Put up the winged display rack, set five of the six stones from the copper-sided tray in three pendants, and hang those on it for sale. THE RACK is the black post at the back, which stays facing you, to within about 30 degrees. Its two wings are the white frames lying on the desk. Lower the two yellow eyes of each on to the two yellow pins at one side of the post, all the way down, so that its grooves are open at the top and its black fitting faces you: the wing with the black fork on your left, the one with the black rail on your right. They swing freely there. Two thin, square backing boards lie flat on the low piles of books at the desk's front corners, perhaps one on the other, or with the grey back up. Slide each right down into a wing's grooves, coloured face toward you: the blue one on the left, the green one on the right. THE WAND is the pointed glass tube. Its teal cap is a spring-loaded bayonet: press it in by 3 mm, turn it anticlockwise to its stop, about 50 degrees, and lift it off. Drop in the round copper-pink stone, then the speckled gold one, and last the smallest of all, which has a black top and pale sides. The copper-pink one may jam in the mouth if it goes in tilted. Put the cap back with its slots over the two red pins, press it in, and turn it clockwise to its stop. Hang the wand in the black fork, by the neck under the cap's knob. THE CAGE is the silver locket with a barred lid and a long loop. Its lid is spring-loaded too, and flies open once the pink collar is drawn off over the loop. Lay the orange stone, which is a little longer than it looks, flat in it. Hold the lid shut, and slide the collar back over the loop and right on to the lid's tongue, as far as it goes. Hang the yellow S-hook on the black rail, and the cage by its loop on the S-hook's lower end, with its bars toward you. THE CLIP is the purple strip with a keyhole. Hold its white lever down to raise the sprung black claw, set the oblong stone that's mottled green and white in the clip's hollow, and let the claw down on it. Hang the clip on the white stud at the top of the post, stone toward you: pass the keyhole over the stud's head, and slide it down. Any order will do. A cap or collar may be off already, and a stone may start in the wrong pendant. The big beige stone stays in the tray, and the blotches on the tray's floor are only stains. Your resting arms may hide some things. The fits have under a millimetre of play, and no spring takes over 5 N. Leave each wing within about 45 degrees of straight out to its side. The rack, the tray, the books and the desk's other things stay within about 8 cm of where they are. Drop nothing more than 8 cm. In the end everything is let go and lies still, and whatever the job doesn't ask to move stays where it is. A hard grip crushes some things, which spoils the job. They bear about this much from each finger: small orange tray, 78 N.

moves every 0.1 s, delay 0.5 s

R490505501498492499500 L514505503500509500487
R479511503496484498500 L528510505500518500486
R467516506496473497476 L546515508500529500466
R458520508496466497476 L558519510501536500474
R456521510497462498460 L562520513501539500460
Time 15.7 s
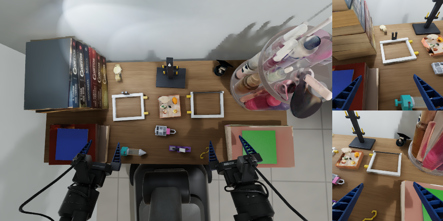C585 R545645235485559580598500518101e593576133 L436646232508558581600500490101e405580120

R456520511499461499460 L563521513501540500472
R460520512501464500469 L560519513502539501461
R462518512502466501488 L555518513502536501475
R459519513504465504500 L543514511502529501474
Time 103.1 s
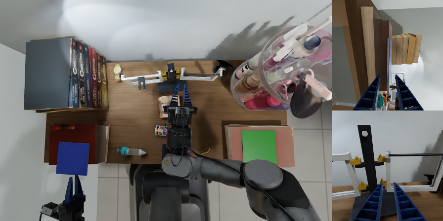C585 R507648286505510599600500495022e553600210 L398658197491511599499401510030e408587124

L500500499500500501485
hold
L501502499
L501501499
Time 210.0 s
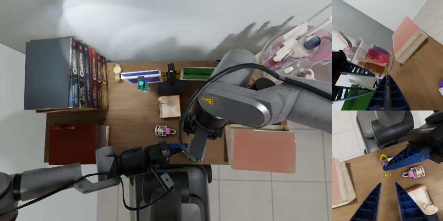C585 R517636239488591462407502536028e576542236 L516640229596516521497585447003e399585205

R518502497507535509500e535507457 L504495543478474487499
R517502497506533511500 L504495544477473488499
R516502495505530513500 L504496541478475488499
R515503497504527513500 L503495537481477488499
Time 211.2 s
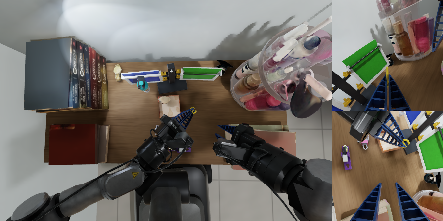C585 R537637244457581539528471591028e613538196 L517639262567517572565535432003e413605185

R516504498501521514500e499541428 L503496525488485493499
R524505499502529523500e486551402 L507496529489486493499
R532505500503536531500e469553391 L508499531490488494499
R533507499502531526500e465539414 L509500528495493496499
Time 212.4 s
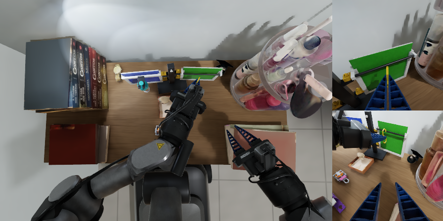C585 R548638245456550575586500551028e605567143 L522638287540532586590501457003e435606197

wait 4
L502500504499500500499
L505500508498500500499
L506499510
L506498509e504492515
L505500506e501492514
L503502504
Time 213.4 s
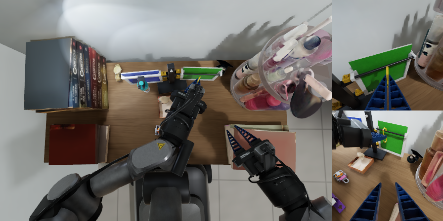C585 R548638245456550574586500551028e605567143 L522638287541532586590501457003e435605199

L501505502
L502504501
L503503500
L502504499e499495507
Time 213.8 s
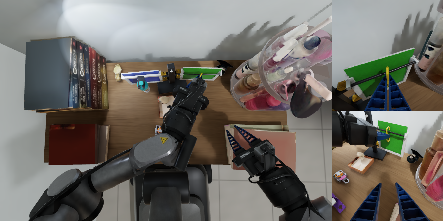C585 R548638245456550574586500551028e605567143 L524638291540533585590499457003e437603202

L502505499e498495508
L500504500
L500502500
hold
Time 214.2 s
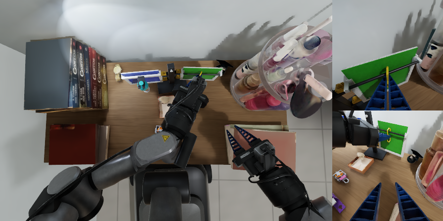C585 R548638245456550574586500551028e605567143 L524640292540534585590500457003e437602204

hold
hold
L501500500500501500515
L501500499500501500515
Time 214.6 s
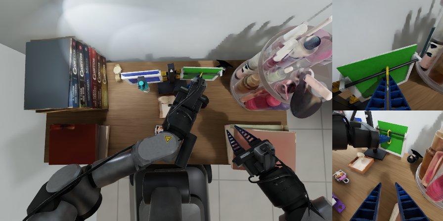C585 R548638245456550574586500551028e605567143 L524641292540534585590500457003e437601206

L500500500500500500511
hold
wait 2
Re500500500
Re500500500
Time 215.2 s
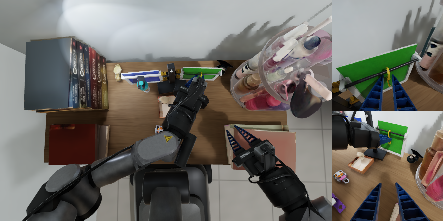C585 R548638245456550574586500551028e605567143 L524641292541533585590500457016e437601206

R499500500e500500500
R498500499500500501500e500500500
R497499499500499502500e500500501
R497500499e501500501
R498500499499499501500e500500501
R497500499e500500501
R496499499499500502500e500501500
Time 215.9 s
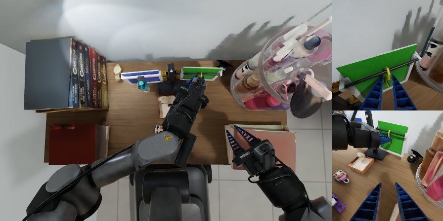C585 R548638245456550574586500551028e605567143 L524641292541533585590500457016e437601206

R495498499500499503500e500501500
R494498500e500501501
R496499500499499501500e500502500
R495498500499500502500e500501500
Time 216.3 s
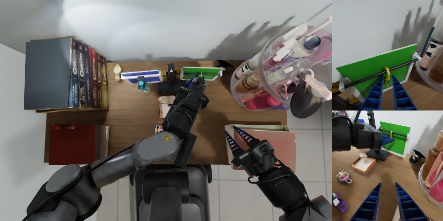C585 R547638244454550573585502552028e605567143 L524641292541533585590500457016e437601206

R495498500500500503500e500501500
R495498500500499503500e500501501
R496498500e501500501
R496497500500500502500e499501500
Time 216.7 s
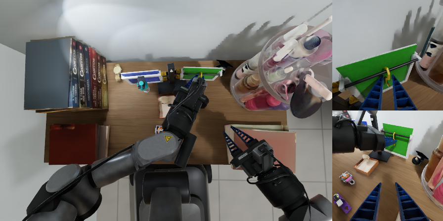C585 R545637244451549573584504554028e606567144 L524641292541533585590500457016e437601206

R496497501500500503500e499502500
R496497501500500503500e500501501
R498498502e500502500
R498498501500501502500e499502500
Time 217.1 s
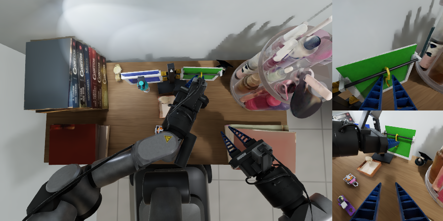C585 R542636244449547572583507555028e606567145 L524641292541533585590500457016e437601206

R498498502e500501501
R498499502500501502500e501501502
R499499502e502500503
R500500501499501502500e502499504
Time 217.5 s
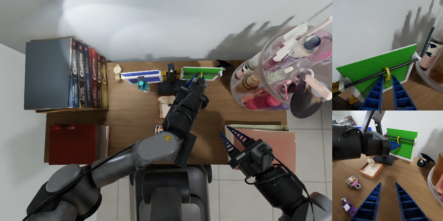C585 R541635244447545572583510555028e607567146 L524641292541533585590500457016e437601206

R500501501498502501500e503498504
R501502501e503498505
R501500502500501501500e505497507
R501502501499501500500e506496508
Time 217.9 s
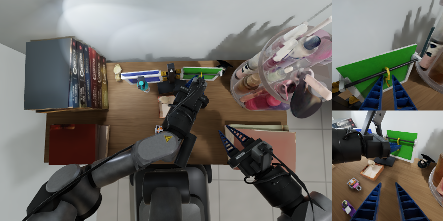C585 R540634245447544572583512554028e606567146 L524641292541533585590500457016e437601206

R501504500498501499500e506496509
R501504500498501500500e506495509
R501504499498501500500e506495509
R501505499497501499500e506495509
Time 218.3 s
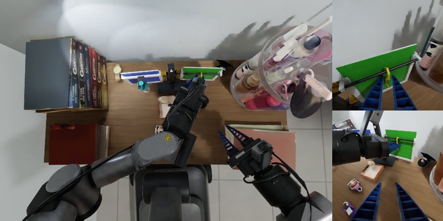C585 R540635245447545572584514552028e606568146 L524641292541533585590500457016e437601206

R500505498e506495509
R499504498498500500500e506496509
R500505498497500500500e506495509
R501506498e506496509
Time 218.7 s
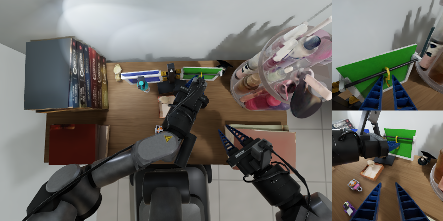C585 R540636245448546572585516551028e606568147 L524641292541533585590500457016e437601206

R500506497498500499500e504497507
R499505497497500500500e504497506
R499504497497500500500e504497507
R499504497498499500500e503498505
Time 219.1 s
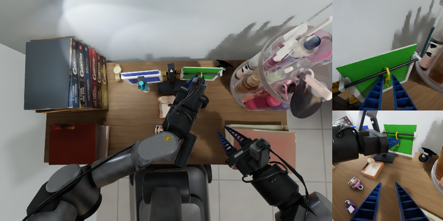C585 R540637244448549570585518550028e607567148 L524641292541533585590500457016e437601206

R499504497498499500500e502499503
R499504498e501500502
R499503498498500500500e500500501
R500503498e500500501
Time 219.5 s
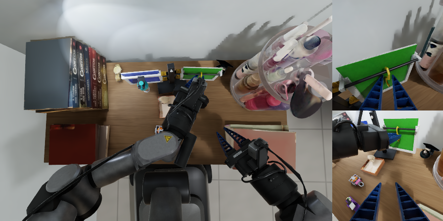C585 R539640243448551568584519550028e608567149 L524641292541533585590500457016e437601206

R500502498498500500500e500500500
R500502498e500500500
R500501500e500500500
Re500501500
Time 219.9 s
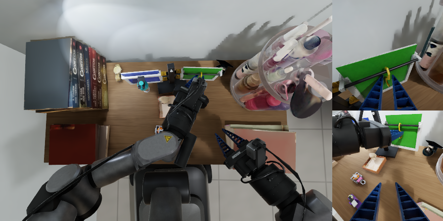C585 R538641241447553566584521551028e609566151 L524641292541533585590500457016e437601206

Re500501500
hold
hold
hold
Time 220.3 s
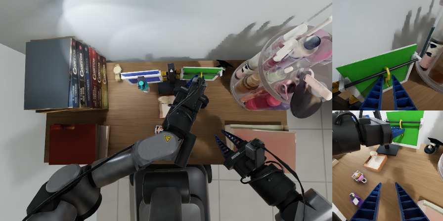C585 R538642241446554565583522551028e609566151 L524641292541533585590500457016e437601206

hold
L496498493
L493497486
L486497478
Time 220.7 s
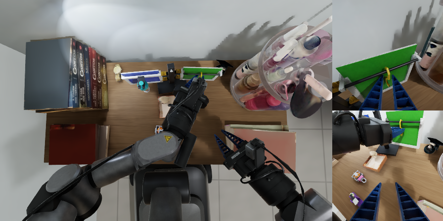C585 R538642241446554565583522551028e609566151 L524641292541533585590500457016e437601206

L480496472
L463498471499500501500
L449501471497500502500
L441503473497500502500
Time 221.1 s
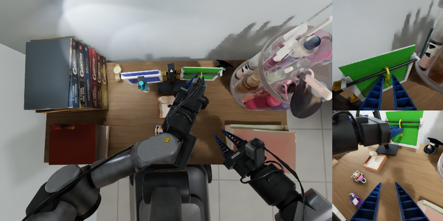C585 R538642241447554565584522551028e609566151 L524640290541533585590500457016e435601205

L443502472497500502500
L442502471496500502500
L443501471496500502500
L442501472496500502500
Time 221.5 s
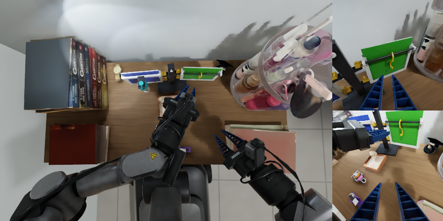C585 R538642241447554565584522550028e609566151 L513638280541534585590500457016e423602199

L442501473497500502500
L442501472497500502500e459465461
L442501471497500502500e464460460
L441501472496499502500
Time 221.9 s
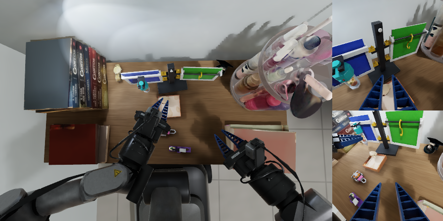C585 R538642241447554565584522550028e609566151 L489639268540539583590500457016e401596189

L442502472496500503500
L442501472497500502500
L441502471497500503500
L454503476497501503500
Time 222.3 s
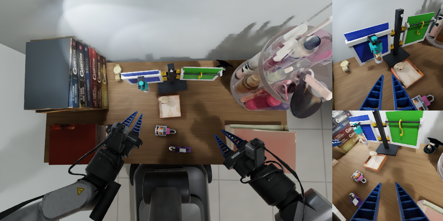C585 R538642241447554565584522550028e609566151 L467638257539543581590500457016e383582176

L467503483497501503500e496473485
L484501491e499488490
L493502496
hold
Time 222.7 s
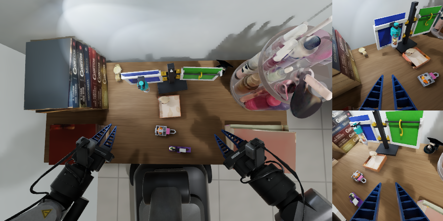C585 R538642241447554565584522550028e609566151 L444638246538547580591498458016e373563164

hold
hold
R500500499e501499501
R498499499e500499500
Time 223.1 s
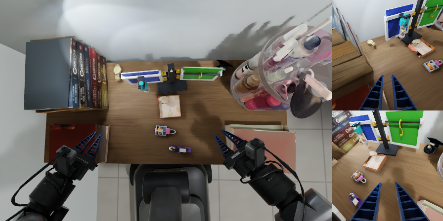C585 R538642241447554565584522550028e609566151 L432638240537550578591500458016e371553158

R496499498500499501500e500500500
R494497498501498502500e499501499
R493496498e499501498
R492495498501499503500e498502496
R490493497502499504500e497502496
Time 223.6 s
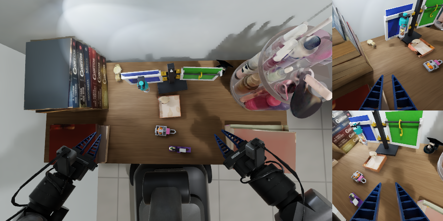C585 R538642241447554565584522550028e609566151 L432639240537550578590500457016e371553158

R491493497502499504500e497503495
R490492497503499503500e497503495
R489490498504499504500e496503494
R489488499504500505500e496504494
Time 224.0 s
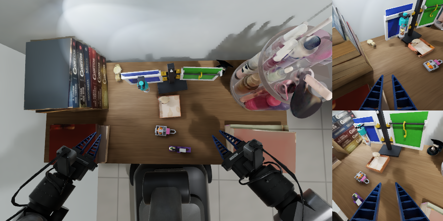C585 R535640240444552564582523553028e608567151 L432639240537550578590500457016e371553158

R491488500504501504500e496504494
R491487501505501504500e495504493
R493486503505502504500e496503495
R496486504505503504500e496502495
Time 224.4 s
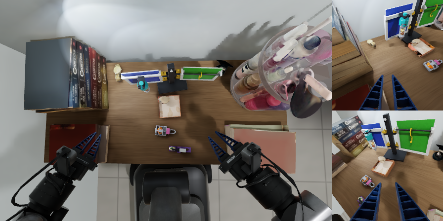C585 R531636239440546565580524556028e607568149 L432639240537550578590500457016e371553158

R498486504505504504500e497502495
R500488505505505503500e496502495
R502489506505506502500e495503494
R504490506504507501500e495503493
